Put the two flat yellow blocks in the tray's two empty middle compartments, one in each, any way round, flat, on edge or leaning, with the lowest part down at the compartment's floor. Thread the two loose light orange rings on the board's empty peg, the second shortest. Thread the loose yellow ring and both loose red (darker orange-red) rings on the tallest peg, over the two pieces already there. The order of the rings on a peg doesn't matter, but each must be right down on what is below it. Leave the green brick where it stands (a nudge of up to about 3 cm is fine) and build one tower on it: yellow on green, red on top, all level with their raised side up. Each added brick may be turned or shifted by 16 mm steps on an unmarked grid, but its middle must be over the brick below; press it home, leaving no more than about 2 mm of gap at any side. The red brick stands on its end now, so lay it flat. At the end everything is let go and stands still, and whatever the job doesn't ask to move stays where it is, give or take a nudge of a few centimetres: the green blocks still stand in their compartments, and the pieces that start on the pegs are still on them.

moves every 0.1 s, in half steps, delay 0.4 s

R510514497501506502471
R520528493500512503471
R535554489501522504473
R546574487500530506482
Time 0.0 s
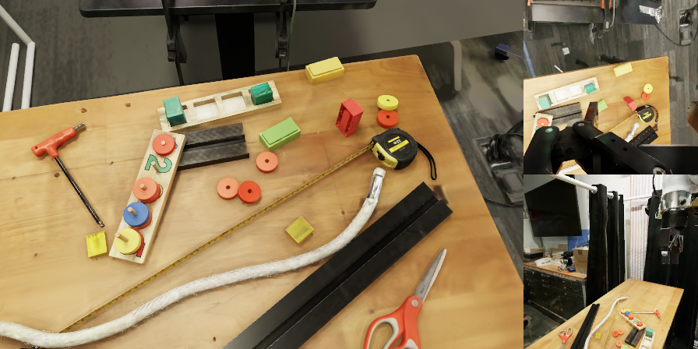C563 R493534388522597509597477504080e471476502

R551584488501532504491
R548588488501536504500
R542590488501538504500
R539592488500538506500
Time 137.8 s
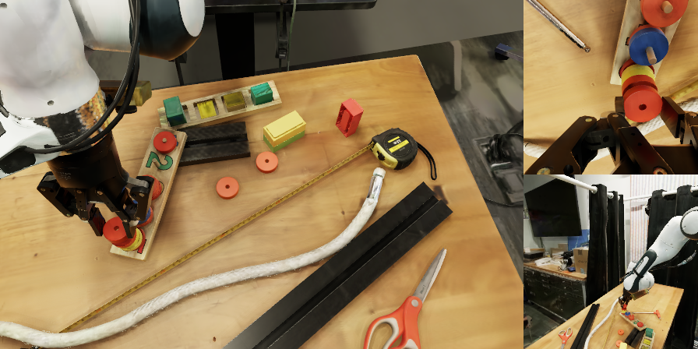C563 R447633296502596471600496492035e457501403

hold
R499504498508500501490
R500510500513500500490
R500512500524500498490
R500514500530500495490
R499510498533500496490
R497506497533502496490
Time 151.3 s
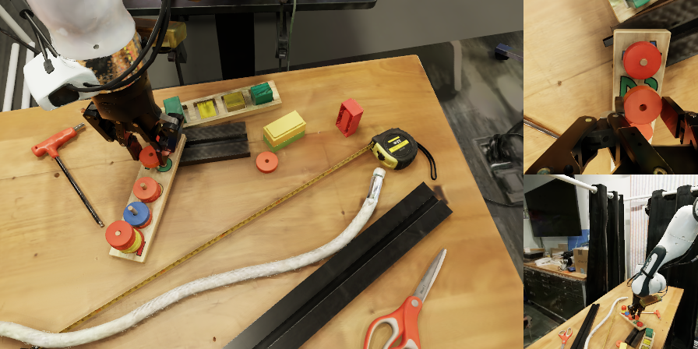C563 R455636326505599489597493477035e462490412

hold
R504500499
R506502498
R506504498
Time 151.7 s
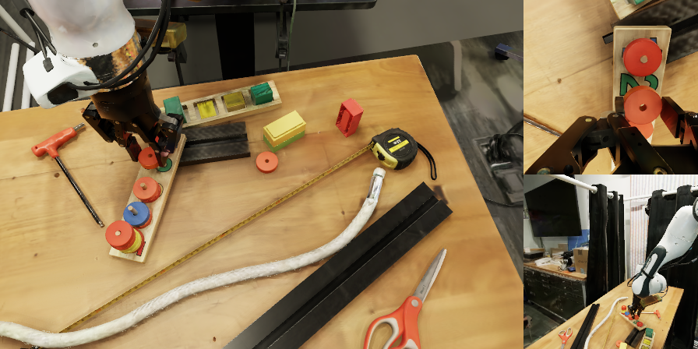C563 R455636326504599488597493476035e462490412

R503506497
R500508497
R500510497
R499510496
R498510494
R498510494
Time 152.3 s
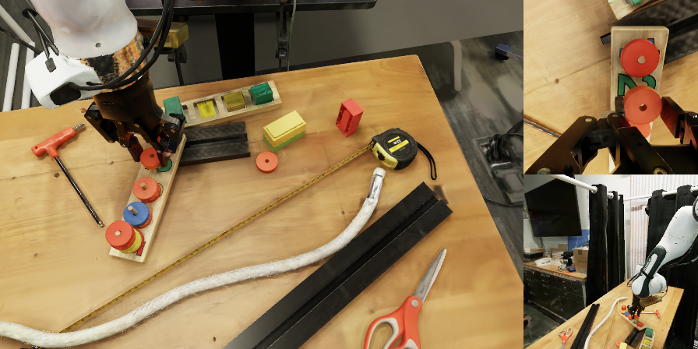C563 R455636326504599488597493477035e462490412

R496510493
R496508493
R496508493
R496508493
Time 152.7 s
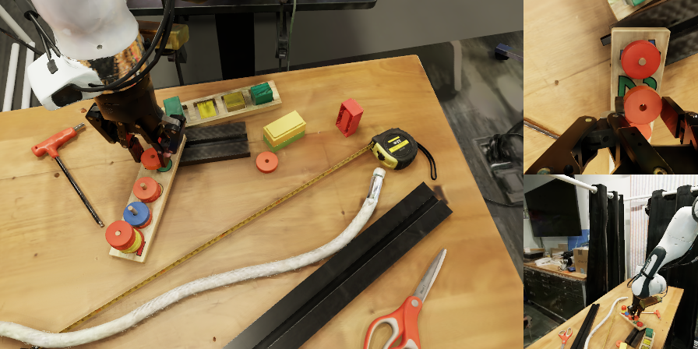C563 R455637326504599488597493477035e462490412

R496508493
R496508493
R496508493
R498508494
R497506497
R497502497
R497496497
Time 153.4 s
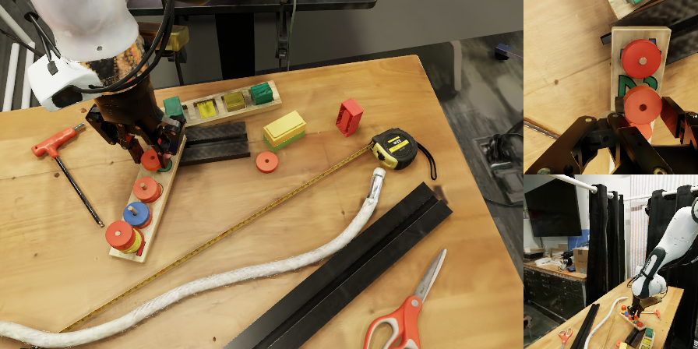C563 R455638326504599488597493477035e462491411

R499494498
R500494500
R500496500
R501496502
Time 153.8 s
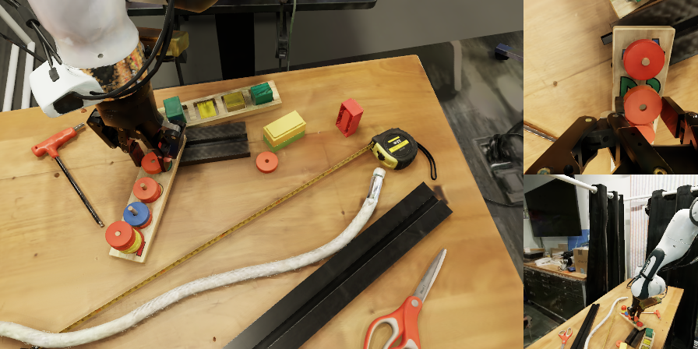C563 R455639325505599488597493476035e462492410

R501496502
R500496503
R500496503
R500496503
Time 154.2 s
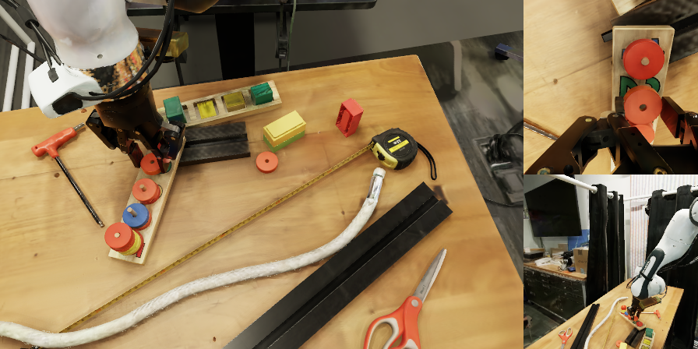C563 R455639325504599488597493477035e462492410

R500496503
R500496503
R500496503
R500496503
R500498503
R501498504
R501500504
R501500504
R501500504
R500504503506500498490
R501508502512500495490
R501514502520500496490
R500520497527500495490
R498520491523500496490
R498528488521500497490
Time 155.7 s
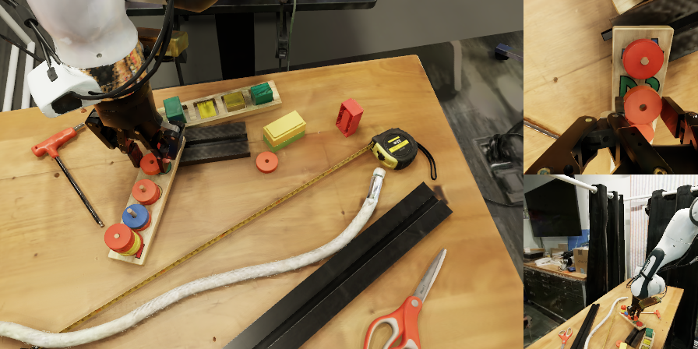C563 R455639325505599489597493477035e462492410

R500536487521500497490
R500536487519500497490
R498532486513500500490
R495526485508500501490
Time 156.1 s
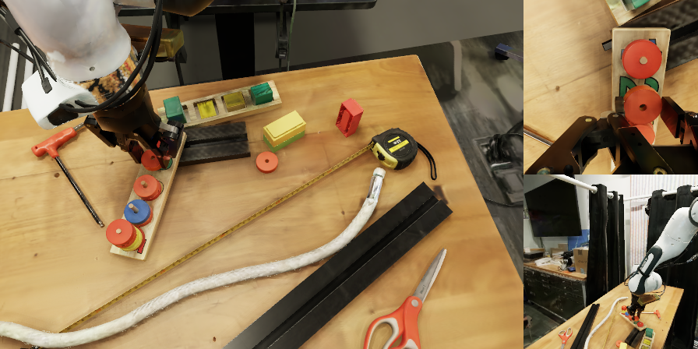C563 R455638327507600499597493476035e462492410

R495522488506500500490
R497518490
R497518490
R497516490
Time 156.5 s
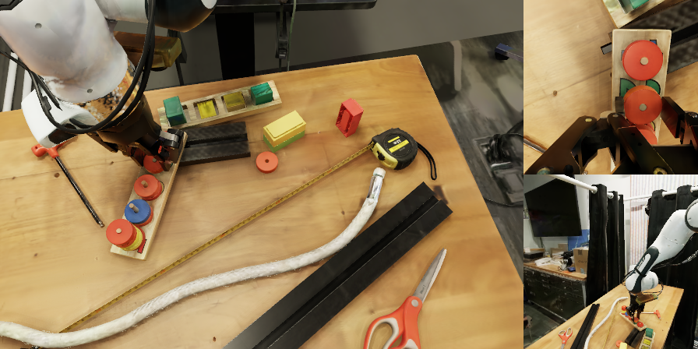C563 R456640326509599506597493476035e462495407

R495514491
R496508495
R497502497
hold
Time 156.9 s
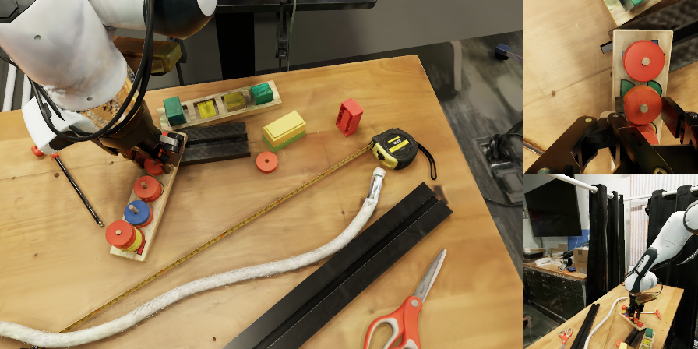C563 R456642326509599507597493476035e461496406

hold
R500502503
R500502503
R500502503
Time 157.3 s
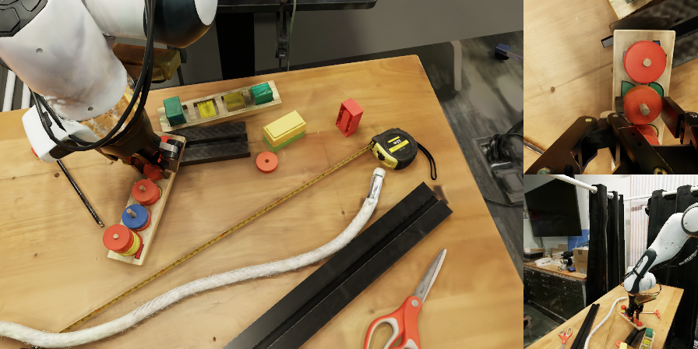C563 R455643325508599508597494476035e461498405

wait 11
R500500503500500500514
R500500503500500500514
R500500503500500500514
R500498500498500501510
R500492494
R500492494
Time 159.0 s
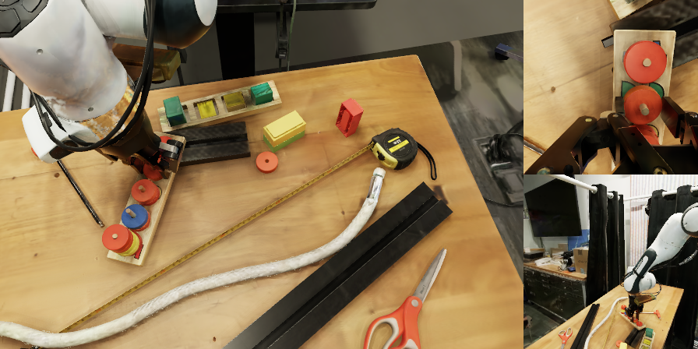C563 R455643325508599508597494476039e461498405

R500492494
R502492496
R500492497
R502494499
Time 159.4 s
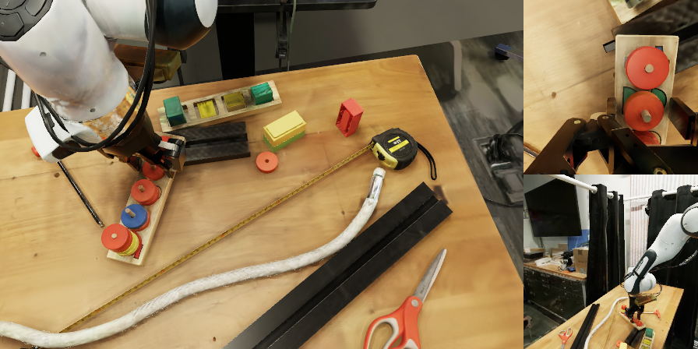C563 R455644326508599509597494476049e461498405

R501494502
R500494503
R498478501
R497464500
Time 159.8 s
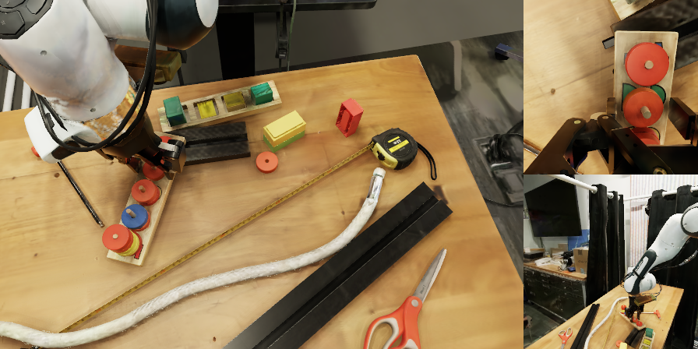C563 R455644325508599508597494476049e461498405

R518438503500492500500
R542420509500484503500
R571426518501478502500
R590438526501474502500
R598454529501474502500
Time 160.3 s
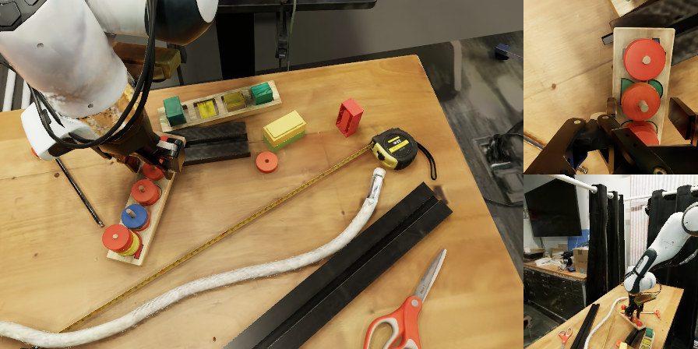C563 R455641324507600506597494476049e462496406

R598472532501474502500
R596484529501476502500
R595492525498476501500
R565496515500484500500
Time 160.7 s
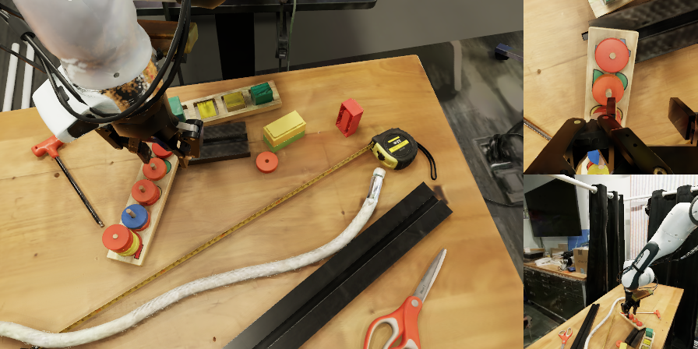C563 R464631323505600504599496486049e466490411

R564508514497484500500
R567516511496482501500
R577522510496480501500
R565520508497486500500
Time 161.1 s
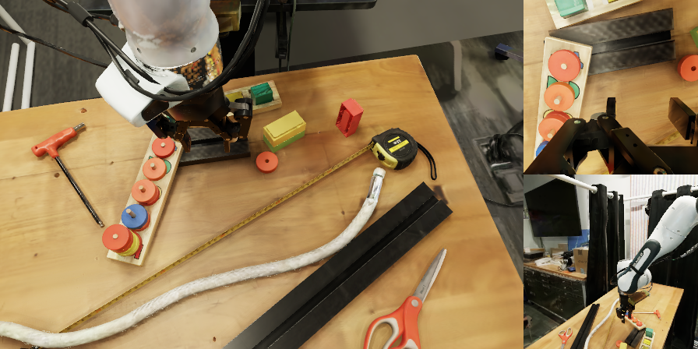C563 R479629327503600505600497499049e472487414

R555530503497486500500
R541540499497488500500
R534546497497488500500
R531548497499490498500
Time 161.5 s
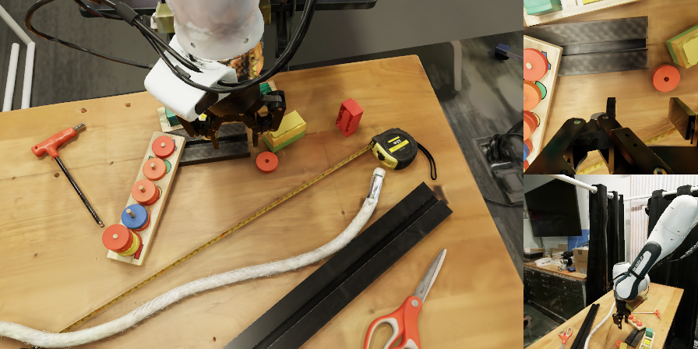C563 R490630330501600503600499509049e475487414

R529546494499490498500
R522536492499494498500
R516532491500494500500
R512530490
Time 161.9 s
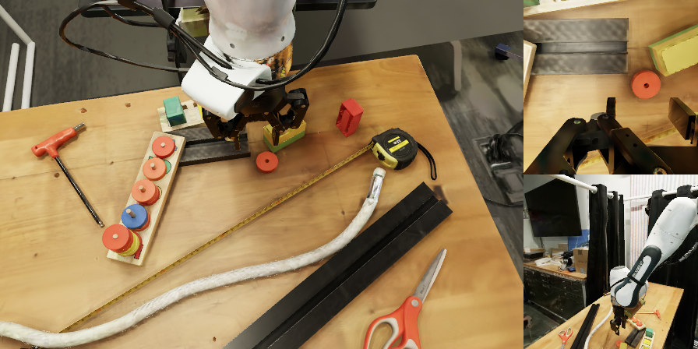C563 R495634331500600501599500515049e478488413

R508532488500496500500
R507534486499496498500
R505534485499494498500
R504530486
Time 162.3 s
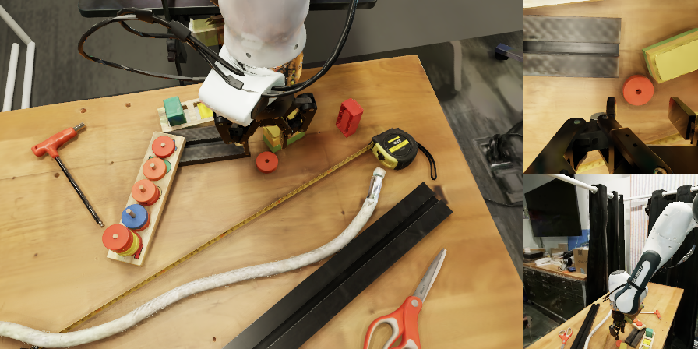C563 R498637332500600501598500518049e479490411

R504524486
R503518485
R503514485
R503514485
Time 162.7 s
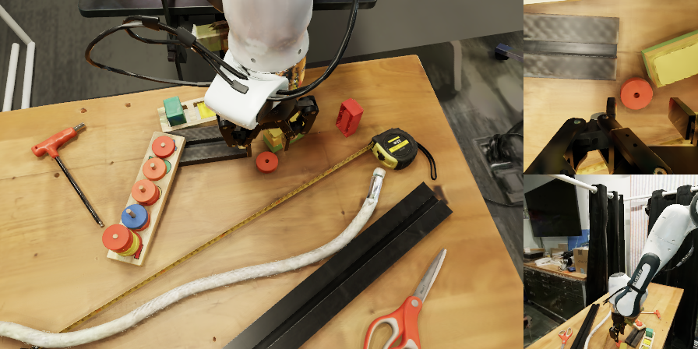C563 R499640332500600500598500520049e479491410

R501514486
R501512489
R501508492
R499502496
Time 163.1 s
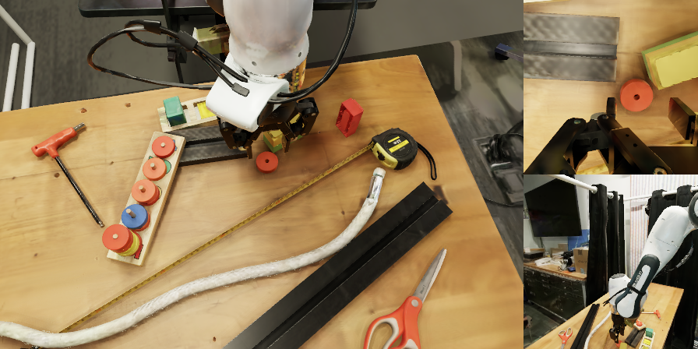C563 R499641332500600500598500520049e479492409

hold
R498496501
R497496503
R497496503
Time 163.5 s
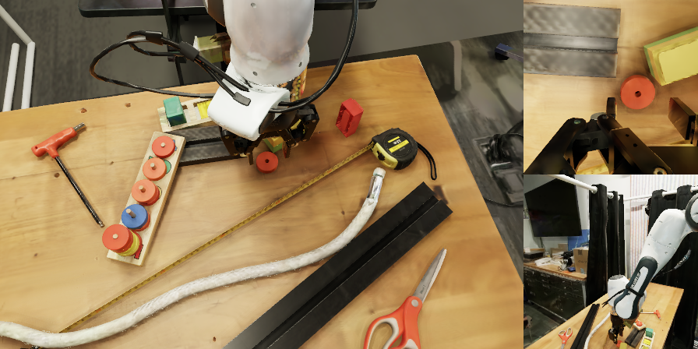C563 R499643330500600500598500521049e479493407

R498496504
R498496504
R500496503
R501496504
R501496504
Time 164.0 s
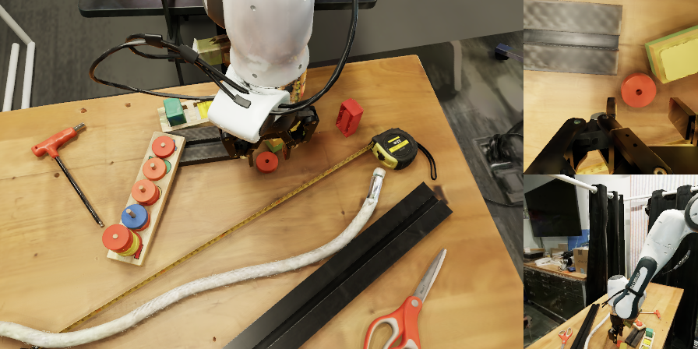C563 R499643330500600500598500522049e479494407

R501496504
R501496504
R501496504
R501496504
R501496504
R501498504
R501498504
R501500504
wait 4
R503510500500508500500
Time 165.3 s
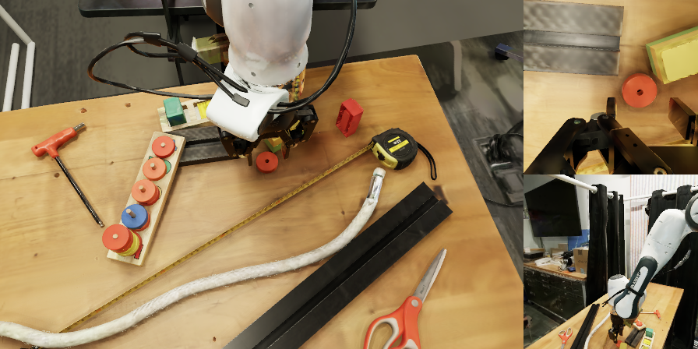C563 R499643330500600500598500522049e479493407

R502518499500514500500
R502522499500516500500
R500526497500516500500
R500532494498516501500
R501536492498516501500
R502534490498512501500
R502534487497510503500
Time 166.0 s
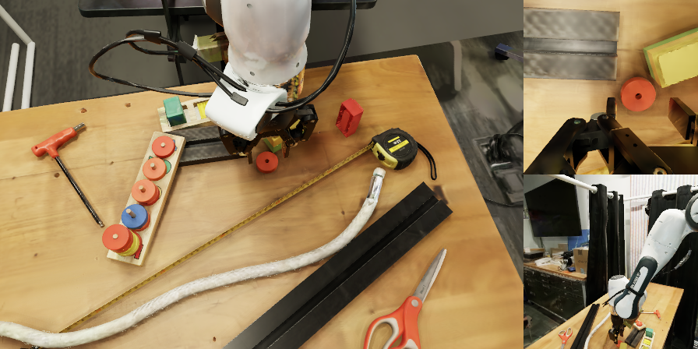C563 R499643331501600501598499519049e479494407

R503534485497508503500
R501530483497508503500
R503526482497506503500
R502522480497506503500
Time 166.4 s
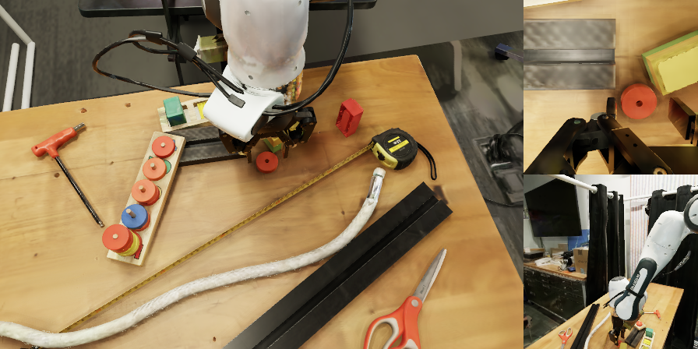C563 R499645332501600502599499515049e479494407

R503520479496506501500
R503520479496506501500
R502520480497506503500
R501518483
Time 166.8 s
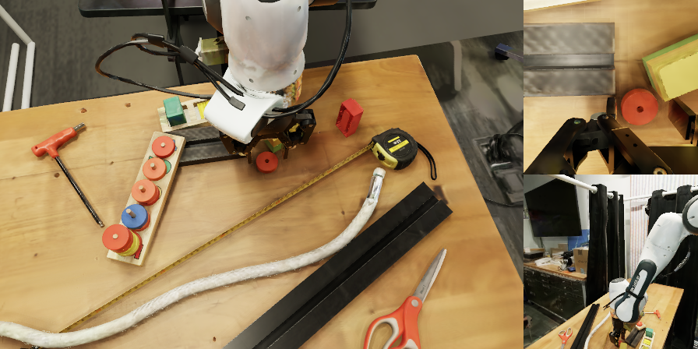C563 R499647333501600502599499514049e479495406

R502514487
R502508490
R499502496498500501460
R497498500500500500460
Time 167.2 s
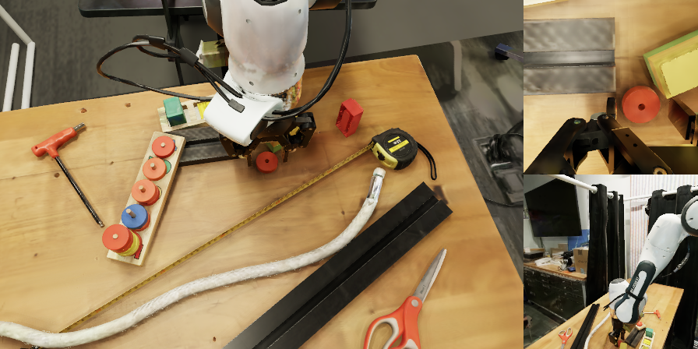C563 R499648332500600501599499512049e480496405

R497496503500500500460
R498496504500500500461
R498496504500500500464
R498496504500500500464
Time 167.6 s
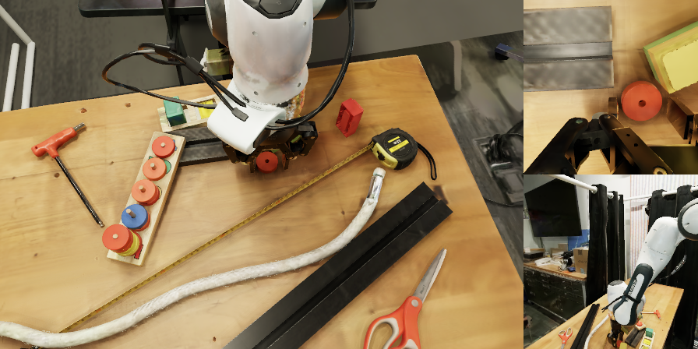C563 R499650330500600501599500511042e481498404

R498496504500500500464
R498496504
R498496504
R498496504
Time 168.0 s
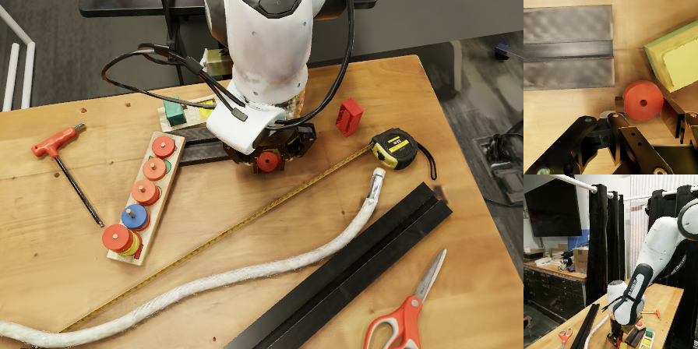C563 R499650330500600501599500511035e481498404

R498496504
R498496504
R498496504
R498496504
R498496504
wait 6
